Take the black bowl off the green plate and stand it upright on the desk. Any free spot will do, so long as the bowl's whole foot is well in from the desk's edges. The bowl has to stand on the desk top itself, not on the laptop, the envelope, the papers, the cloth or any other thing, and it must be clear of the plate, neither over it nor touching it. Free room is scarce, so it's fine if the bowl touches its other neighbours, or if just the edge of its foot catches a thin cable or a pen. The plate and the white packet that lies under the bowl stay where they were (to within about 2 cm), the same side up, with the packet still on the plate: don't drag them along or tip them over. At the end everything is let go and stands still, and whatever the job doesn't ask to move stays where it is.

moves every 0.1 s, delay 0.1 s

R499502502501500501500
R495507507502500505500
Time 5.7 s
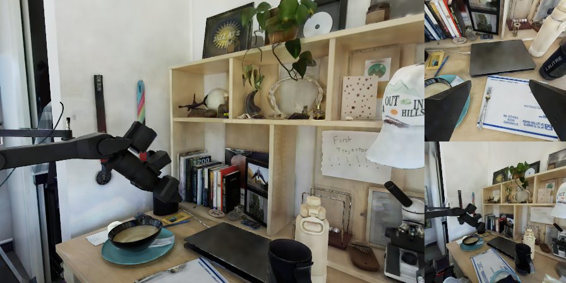C506 R471560414556566550567500426086

R489514514504501509500
R483521520507502514500
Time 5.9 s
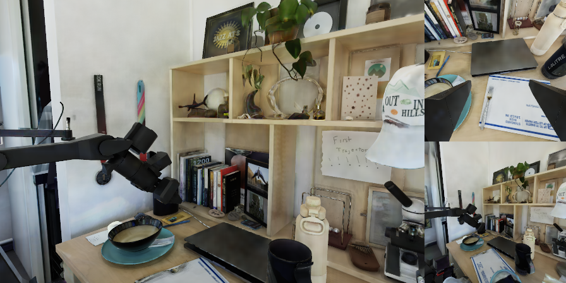C506 R470561415554567551567503426086

R477527523508503518500
R472530525508504521500
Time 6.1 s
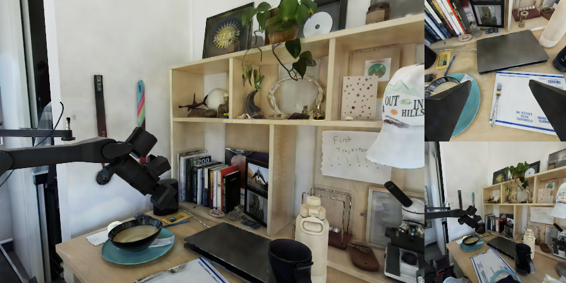C506 R466566419547570553564513425086

R467533527507504524500
R463536526506505526500
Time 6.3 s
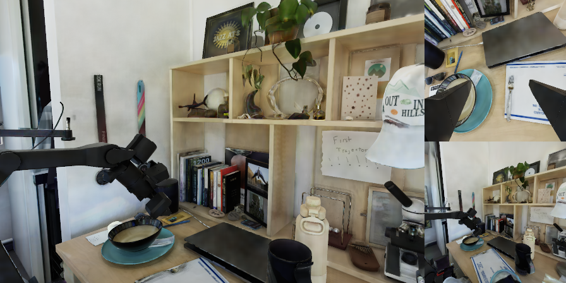C506 R460572424538574555559526424086

R460536523505506526500
R458535519503507526500
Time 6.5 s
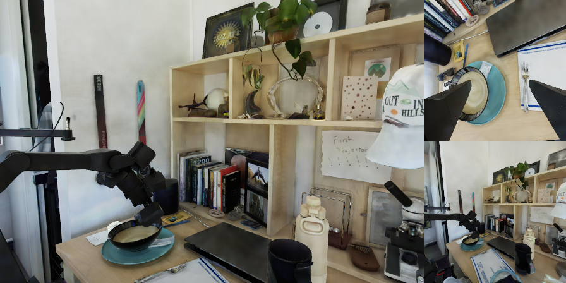C506 R452579429527578556550539422086

R459533515501508525500
R461530512499508523500
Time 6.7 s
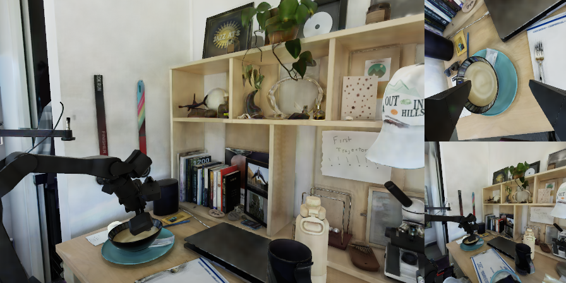C506 R443586432516581556538547421086

R465526509498507520500
R471521506498506516500
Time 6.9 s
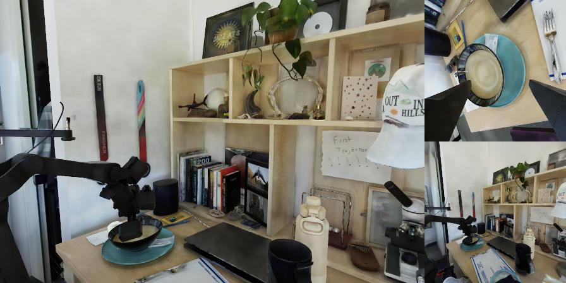C506 R436592434507584554526551418086

R477516503498504513500
R486509501498503508500
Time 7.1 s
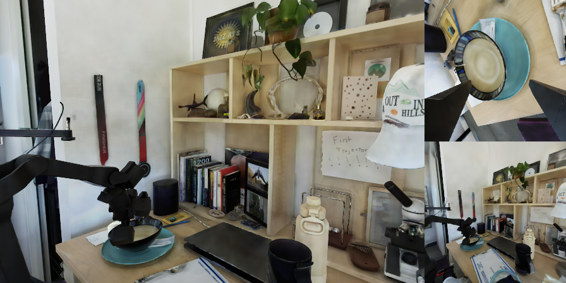C506 R430596435501585553517552416086

R495503501499501503500
hold
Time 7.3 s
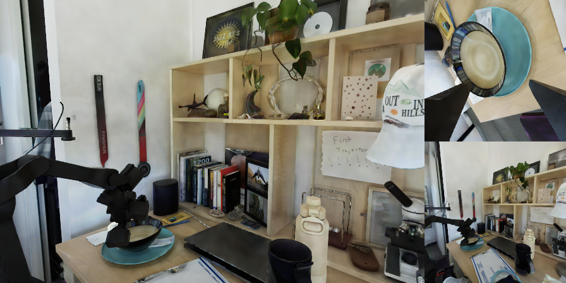C506 R428598435497586552514551415086

hold
hold
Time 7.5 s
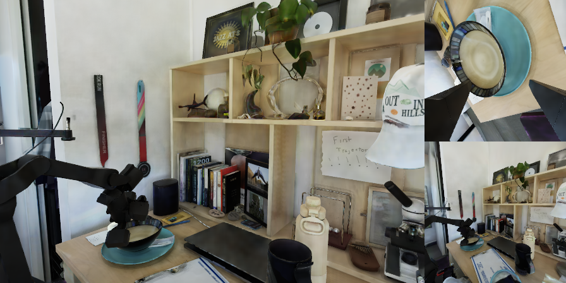C506 R428598435497586551513551415086

hold
R500505502501500500460
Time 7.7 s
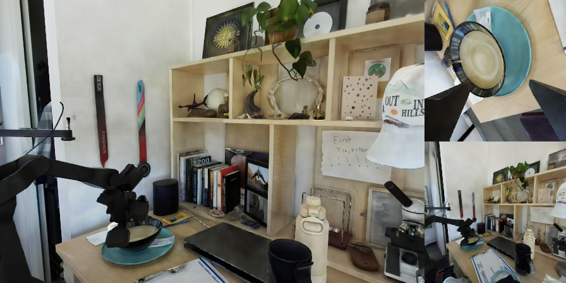C506 R428598435498586551513551415086

R501511503501500499460
R501516503501500499467
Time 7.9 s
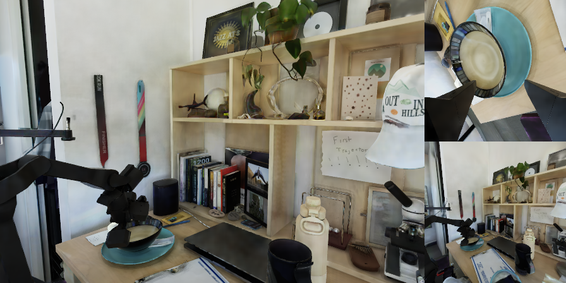C506 R428599436498585552514552415060

R501515504501500499489
R500513504501500499509
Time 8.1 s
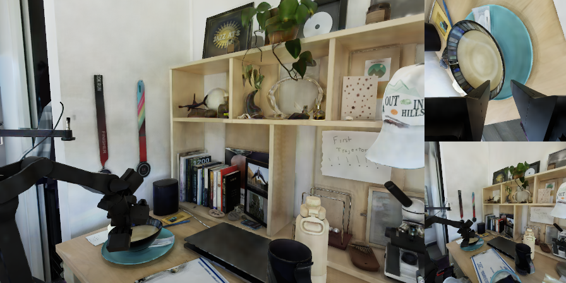C506 R428602436498585553514552416035

R500509503
R500509502
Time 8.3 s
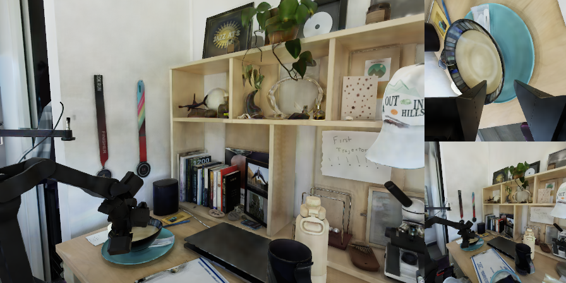C506 R428604437499585553515553416039

R500509504
R500509504
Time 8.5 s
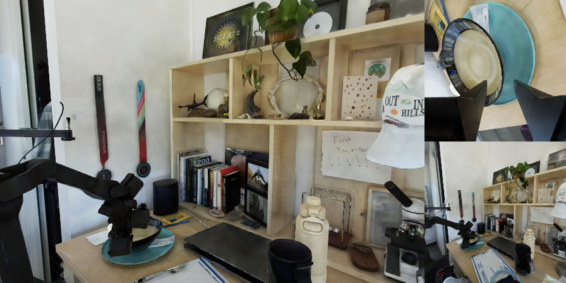C506 R429606438499585553515553416038

R499508504
R500508503
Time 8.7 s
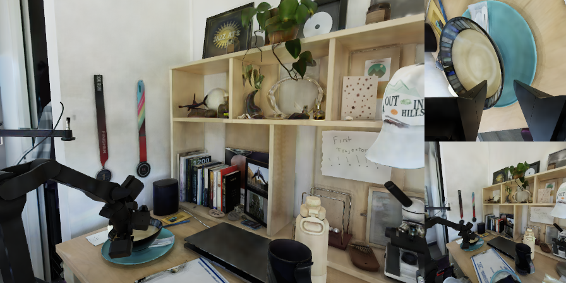C506 R428607439499585553515553416038

R500507503
R500506503
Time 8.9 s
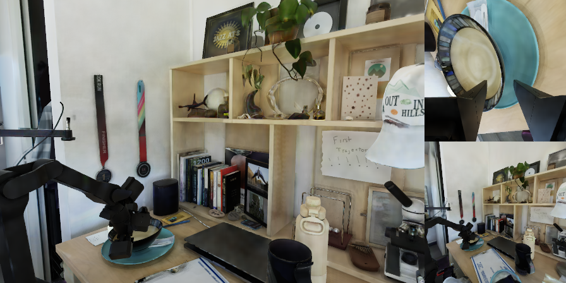C506 R428609439499585553515553416038

R499505502
R500505502
